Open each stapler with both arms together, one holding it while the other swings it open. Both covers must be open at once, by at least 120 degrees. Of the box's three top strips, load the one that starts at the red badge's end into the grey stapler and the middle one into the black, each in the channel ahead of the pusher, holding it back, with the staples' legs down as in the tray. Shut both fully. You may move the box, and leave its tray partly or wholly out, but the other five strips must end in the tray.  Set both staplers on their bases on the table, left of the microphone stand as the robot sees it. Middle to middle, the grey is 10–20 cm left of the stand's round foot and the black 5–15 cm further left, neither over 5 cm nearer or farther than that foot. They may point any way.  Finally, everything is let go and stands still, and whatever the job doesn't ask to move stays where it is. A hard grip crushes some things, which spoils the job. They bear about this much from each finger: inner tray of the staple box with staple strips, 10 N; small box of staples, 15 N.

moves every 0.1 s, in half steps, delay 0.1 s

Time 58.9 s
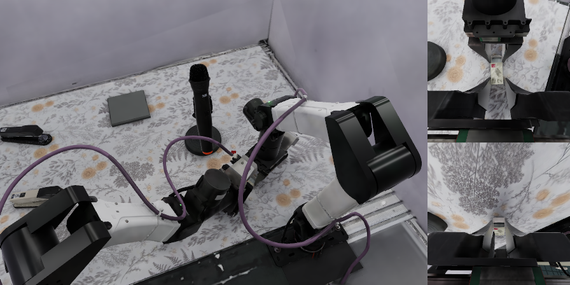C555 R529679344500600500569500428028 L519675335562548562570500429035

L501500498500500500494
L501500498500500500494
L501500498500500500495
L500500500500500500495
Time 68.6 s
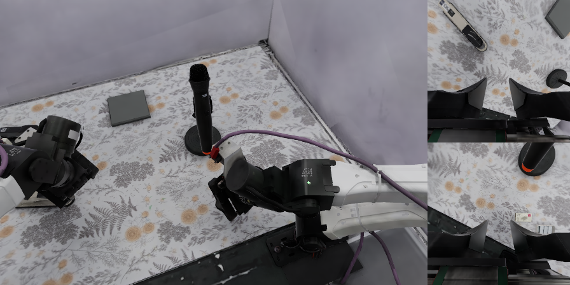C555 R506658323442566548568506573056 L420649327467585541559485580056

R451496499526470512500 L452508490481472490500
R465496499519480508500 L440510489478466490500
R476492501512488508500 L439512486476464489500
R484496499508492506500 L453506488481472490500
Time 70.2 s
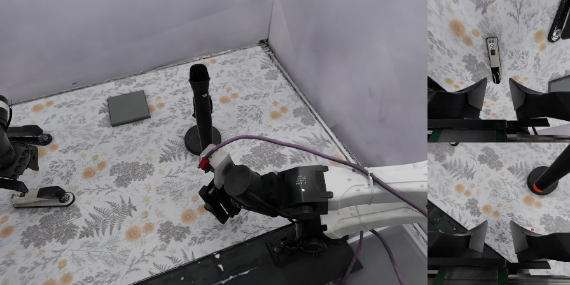C555 R499657323433557546557500582056 L385653332464593505505497600056

L488502485488488492500
L489502483488488492500
L493504486488488492500
L498502484488492492500
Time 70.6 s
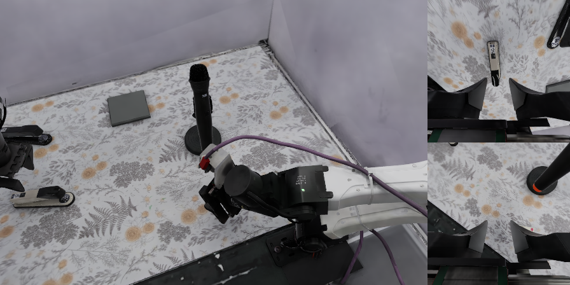C555 R499657323433557547557500582056 L383653333465594502500498600056

L504502483490494493500
L508502481490496493500
L507500483490496493500
L507500483490496493500
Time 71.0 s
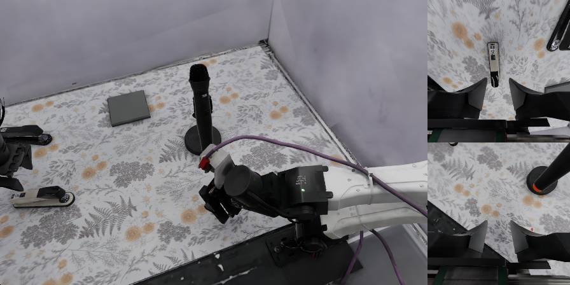C555 R500657323433557547557500582056 L382653333465594501499498600056

L505502484492496494500
L504502486493498496500
L503502488
L502502494
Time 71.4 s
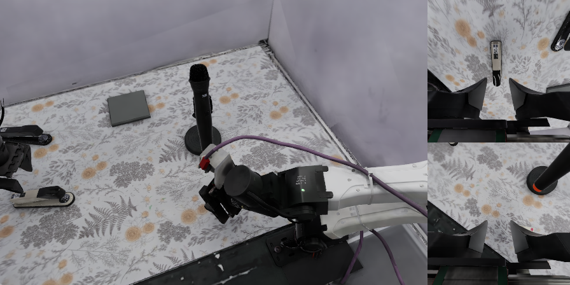C555 R500657323433557547557500582056 L383653331467594498497501600056

hold
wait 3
L498522511504500498500
L495544518508500496500
L495544518509500497500
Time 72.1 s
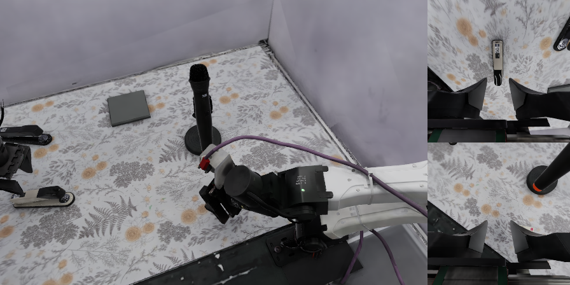C555 R500657323433558547557500582056 L383654331469595498497501600056

L498554511506500494500
L499550509505500496500
L498550506503500495500
L498538503
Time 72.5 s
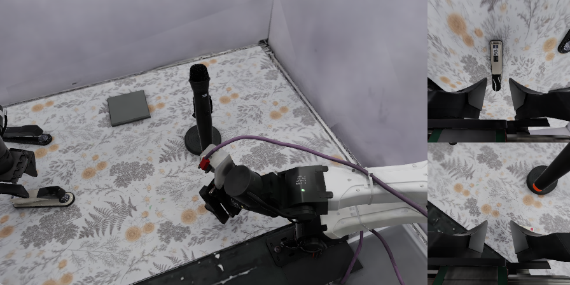C555 R500657323433558547557500582056 L383661331471596498495501600056

L498534503
L499528502501502498500
L501530498
L501530498
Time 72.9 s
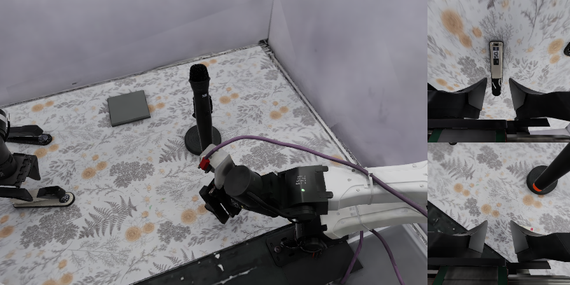C555 R500657323433558547557500582056 L382665331473596497495501600056

L501530496499502497500
L499528497
L499528497499502497500
L499524497
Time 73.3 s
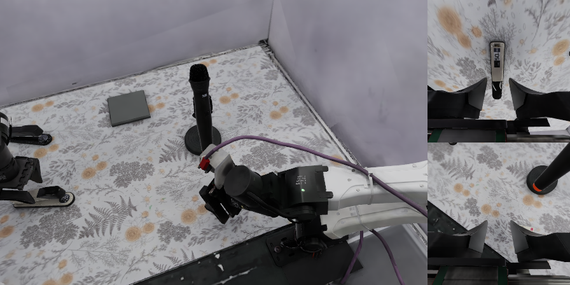C555 R500657323433558547557500582056 L382667331474596497494502600056

L501518498
L501512498
L501510498
L502510497
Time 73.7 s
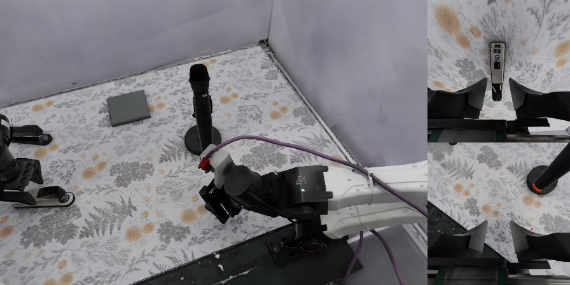C555 R500657323433558547557500582056 L382669331474597497494502600056

L501508498
L500504500
L499500502500502500460
L500500500500500500460
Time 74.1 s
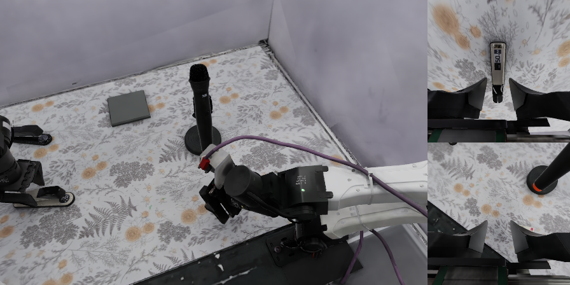C555 R500657323433558547557500582056 L383670330475597497495502600051

L500500500500500500460
L500500500500500500475
L500500500500500500475
L500500500500500500475
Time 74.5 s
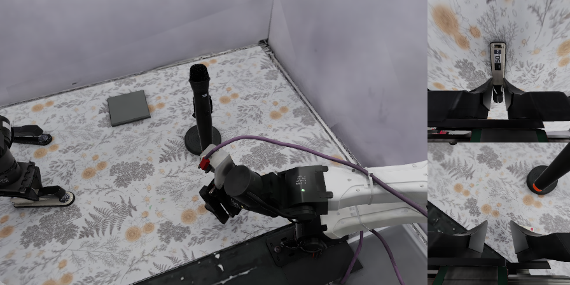C555 R500657323433558547557500582056 L383670330475597497495502600026

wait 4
L512472500
L522444503
L549434506500506500490
L572428511502512501490
L573438512504512501490
L580446510504512501490
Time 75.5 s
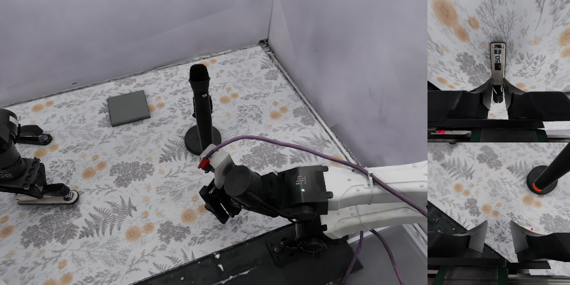C555 R500657323433558547557500582056 L391666331475597495502505600026

L580450510508512503490
L588452515509514504490
L574456515509512504490
L573458512509512504490
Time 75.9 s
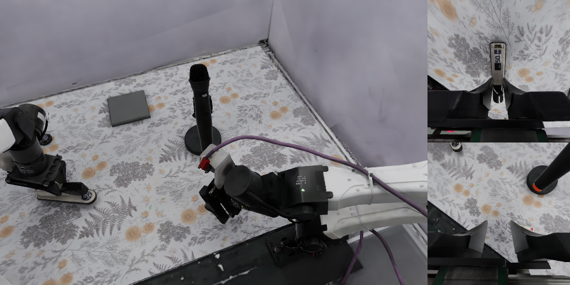C555 R500657323433558547557500582056 L404665333475597498513506599026

L572460511509510501490
L584460515509514501490
L574460515509512501490
L576460516509512501490
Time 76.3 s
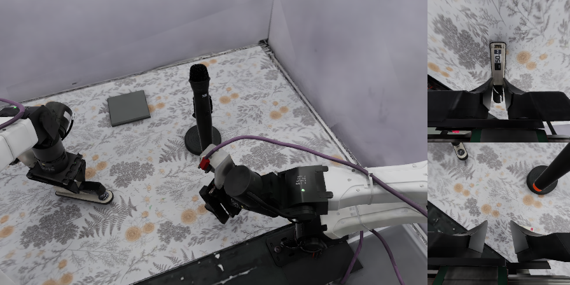C555 R500657323433558547557500582056 L413664333475597500520506598026

L576466516508512503490
L588470515506514502490
L574476511503512502490
L574482511502512501490
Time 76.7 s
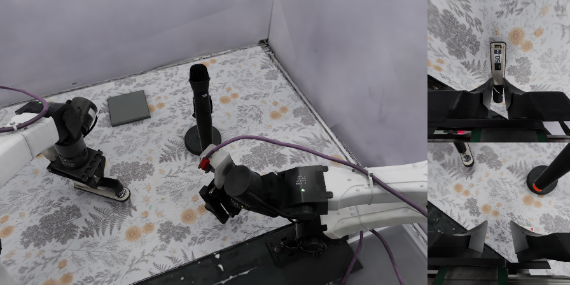C555 R500657323433558547557500582056 L428662336476597505532503595026

L572482511502510501490
L584480515503514502490
L576478512503512502490
L577478510503514502490
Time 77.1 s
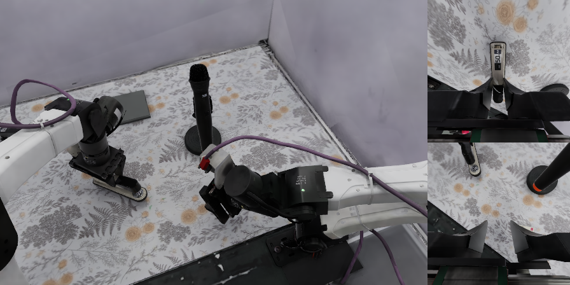C555 R500657323433558547557500582056 L438662337476597507538503592026

L574480511502512501490
L582482511502514501490
L569482507502512501490
L559494505503508502490
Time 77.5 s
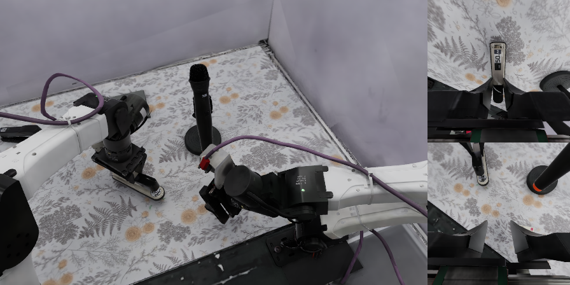C555 R500657323433558547557500582056 L451663340477597510548502588026

L543500507
L538506508504500501490
L534504510
L528502512508498498490
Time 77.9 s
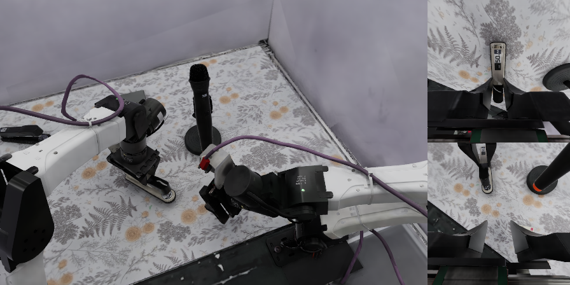C555 R500657323433558547557500582056 L456667339476597508550505586026

L522498514511498498490
L517500514511496498490
L513500509508498498490
L509504501504498501490
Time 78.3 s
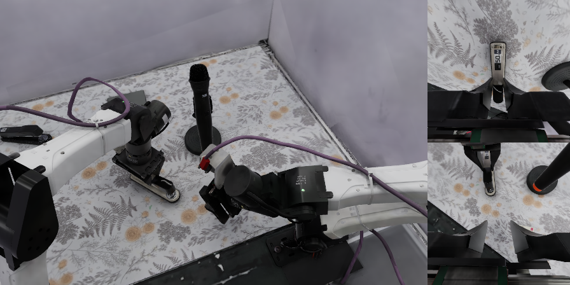C555 R500657323433558547557500582056 L458668341478597511550502586026

L507504497
L505508496501498503490
L504508493
L507502497
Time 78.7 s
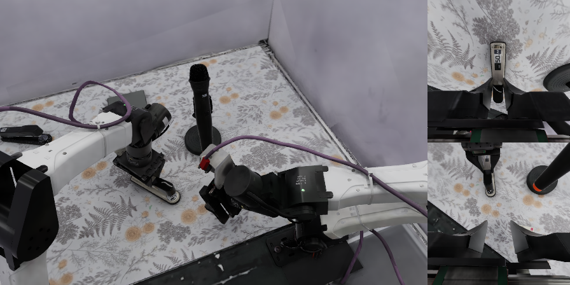C555 R500657323433558547557500582056 L458670340477597510550502586026

L507502497
L507500497
L507500497
L507500497
L504500498
hold
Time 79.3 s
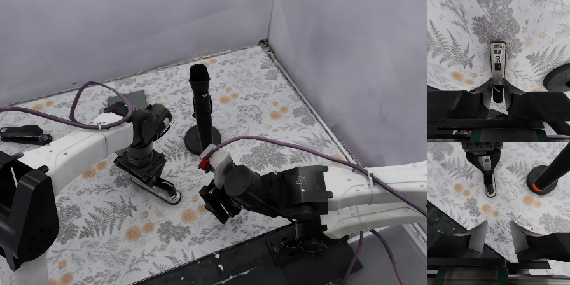C555 R500657323433558547557500582056 L459670340477597511550502587026

hold
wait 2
L498500499499500502521
L498500499499500502521
L498500499499500502520
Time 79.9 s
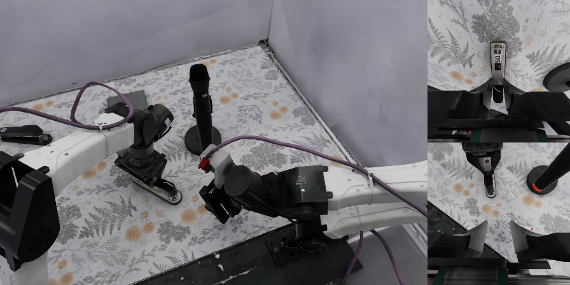C555 R500657323433558547557500582056 L459670340477597511549502587044

hold
L496500499
L496500499
L497498501
R468498505505496515500 L505500496495500489500
R438498510508492527500 L514500493488500478500
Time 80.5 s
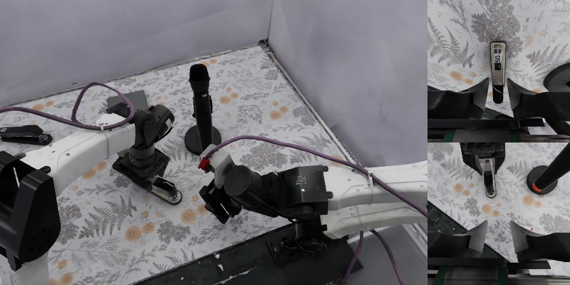C555 R499657323433557547557500582056 L459670340477597511549502587046

R433498511509492530500 L518500490488500475500
R425502513512490529500 L524502485482502466500
R420500516514488533500 L531504482476502460500
R429514518516488527500 L535504480475504457500
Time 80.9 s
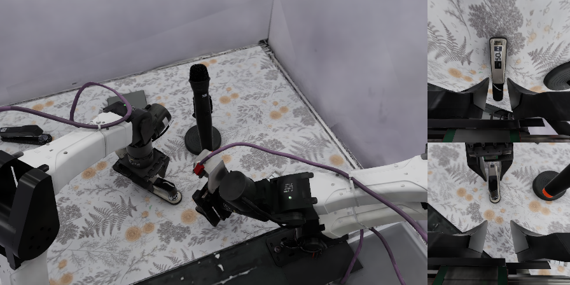C555 R491663324426550546554503584056 L461670339487599505549502587046

R441520516514490519500 L535504480477504459500
R451508513512490518500 L534498482481504463500
R458496513512492518500 L532496485485504468500
R466486511510494518500 L524498489489504476500
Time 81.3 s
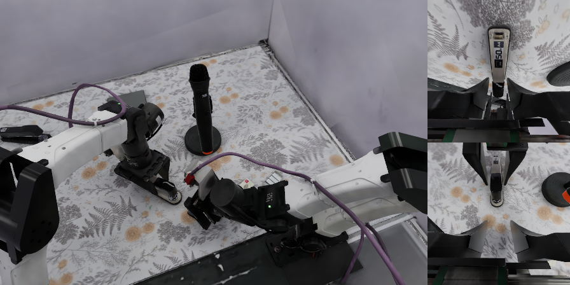C555 R487671325425548545551500586056 L464671337500600496549503587046

R476484508507494514500 L525500488485504471500
R481478507505496511500 L528498487483502467500
R486480507504496508500 L529498485483502465500
R491486506504498505500 L529498485484502463500
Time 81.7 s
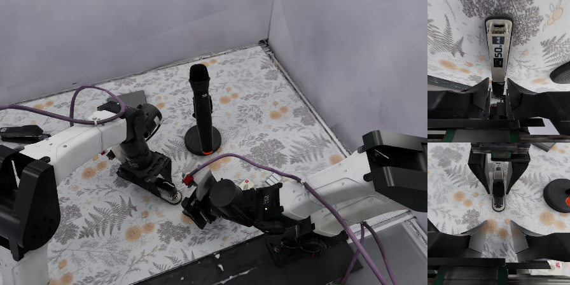C555 R485671325422544545550500586056 L466672336508599491549504587046

R491486506504498505500 L532496485484502463500
R492488504 L533496483484504463500
R495492504 L529500485484502466500
R496496502 L524498489489502473500
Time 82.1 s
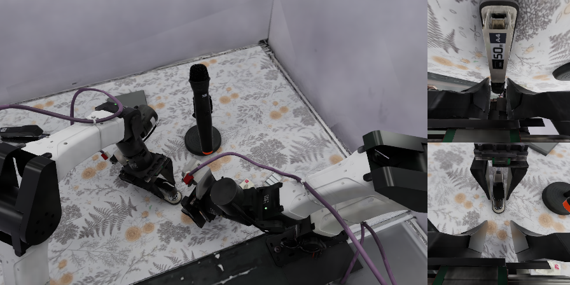C555 R484669326421542545550500587056 L468673334519597484549505587046

L517496492494502480500
L513494494497502483500
L512494496498502484500
L511494498498502484500
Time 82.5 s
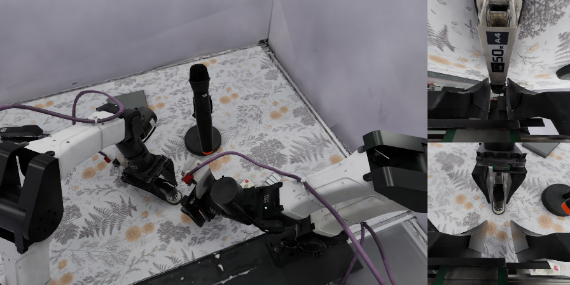C555 R483669326421541545549500587056 L470673333524595481550505587046

L508494498499502487500
L507494500501500491500
L504496501
L503496499
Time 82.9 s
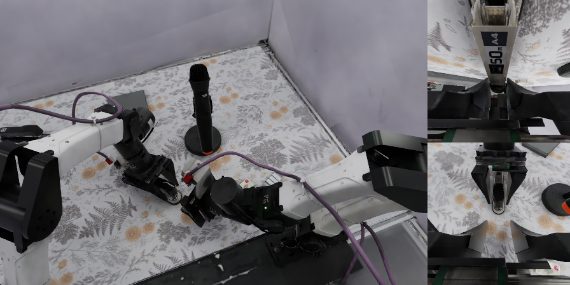C555 R484669326421542545549500587056 L471673333529593480550503586046

L502494501
L501494503
L499494502
L499494502
L500494500
L500494500
L499494502
L499494502
R474492507501500513500 L500496500
R453488512505500522500 L500496500
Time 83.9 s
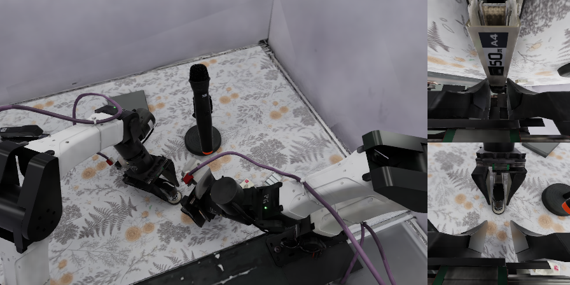C555 R483669326421541545549500587056 L471673333530593480550503586046

R452484514505498525500
R453484517506498523500
R456478516508498524500
R463486512507498519500 L498504499
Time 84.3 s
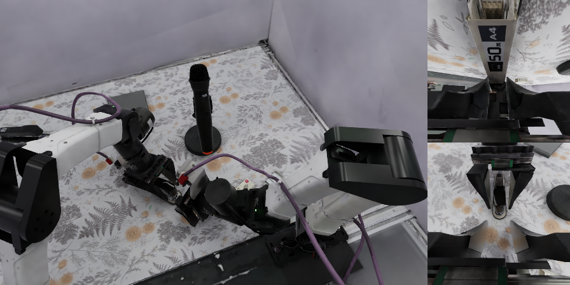C555 R478672328419537546550501587056 L471672333530593481550502586046

R469496511505498511500
R471488512505498511500
R472488513504498508500
R481496511504498505500
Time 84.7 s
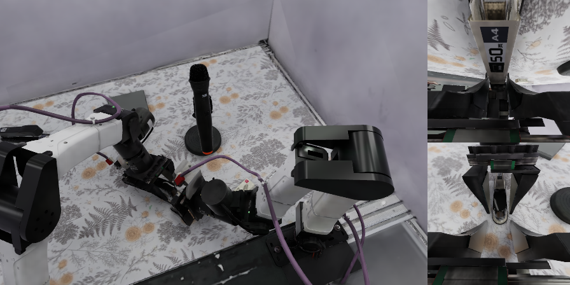C555 R475675330419536546550501587056 L471672333530593481550502586046

R485500509
R487502508503498502500
R487502508503498499500
R487496508
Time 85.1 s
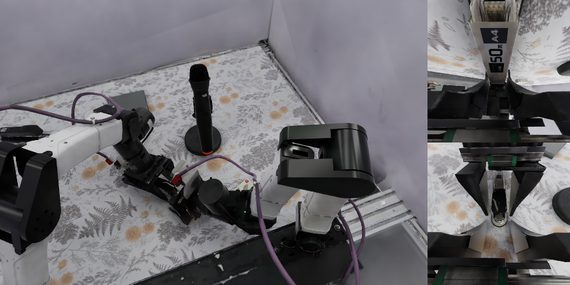C555 R474677331419537546550500587056 L471672333530594481550502586046

R488494507
R493496503
R494496501
R494492501
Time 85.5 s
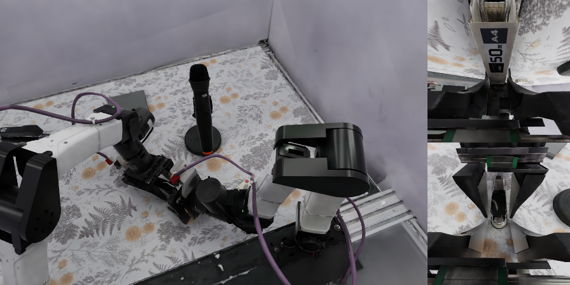C555 R474677331419537547550500587056 L471672333530594481550502586046

R494492501
R494494501
R496494502502500504460 L500500500499500502477
R496496502501500503460 L500500500499500502477
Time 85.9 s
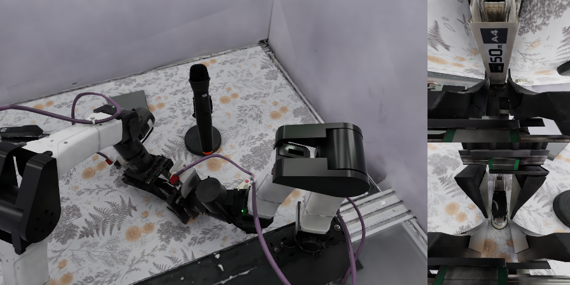C555 R473677331419536546549500587045 L471672333530594481550502586040

R499498502502500501460 L500500500500500500483
R500498500500500500461 L499500502498500499495
R500498500500500500460 L499500502498500499495
R500498500500500500460 L500500500498500499495
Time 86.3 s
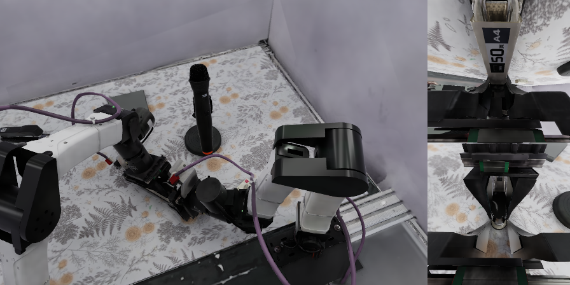C555 R473677331419536546549500587041 L471672333529594481550502586028

L503500499500502500505
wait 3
L486486493498500511500
L471474486496500521500
L463454487498502528500
R503502499 L457436489502502530500
R508510498 L450420496507502533500
R514520497498500492490 L441408502510500535500
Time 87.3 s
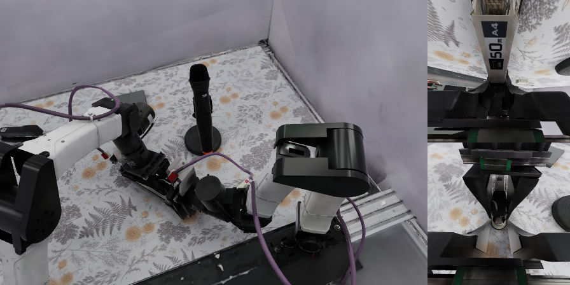C555 R471674332417532546549501587041 L469668334522596481551506586028

R517524497498500492490 L447418501509500530500
R516522498498502492490 L432420508514500533500
R510512499 L425424513516498534500
R504506501 L432442508509498530500
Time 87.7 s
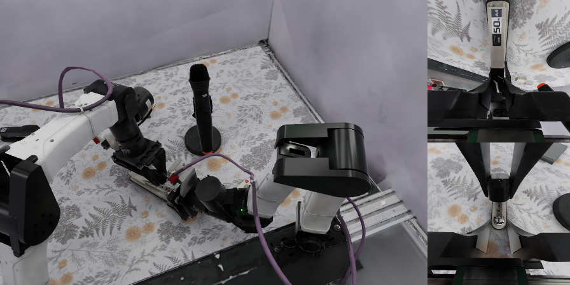C555 R472676331418535546549500587041 L464657336510599487552506585028

R503504502 L421440515512498532500
L414442522513498535500
L422454516511498531500
L419460525512498532500
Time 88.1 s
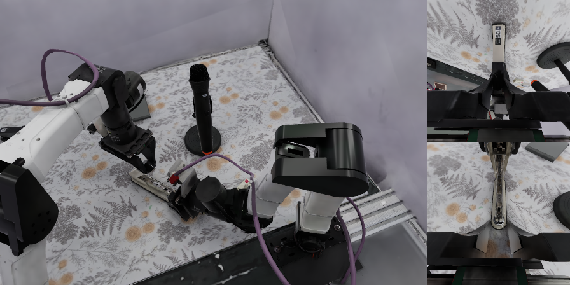C555 R473677331419536546549500587041 L458649341501600495551504586028

L420472531511498531500
L430480526508500527500
L421484539512498529500
L416490548516498530500
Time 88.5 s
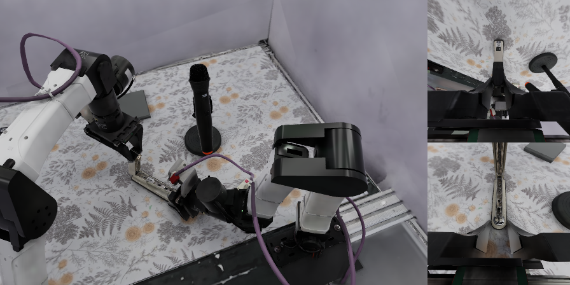C555 R473677332419535547550500587041 L450644346493600502550502586028

L426494543515500529500
L419498550517498528500
L415504559521500530500
L410516568520500525500
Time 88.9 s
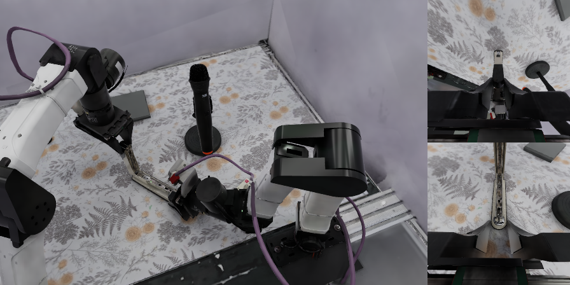C555 R473677332419535547550499587041 L444642350487599507550501587028

L404526576517500521500
L404540580516500515500
L406552581513502513500
L433544566511502512500
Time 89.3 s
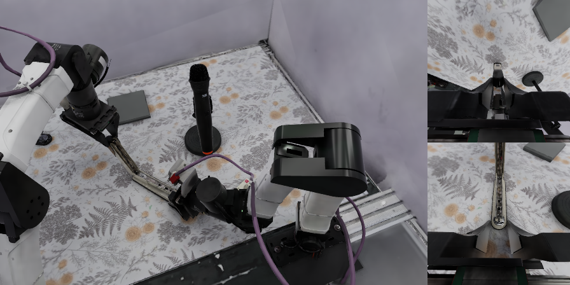C555 R473677332419535547550499586041 L431645358483598512549498587028

L439554563511504512500
L443562561512504510500
L450554554512502510500
R498498496 L449568548508502510500
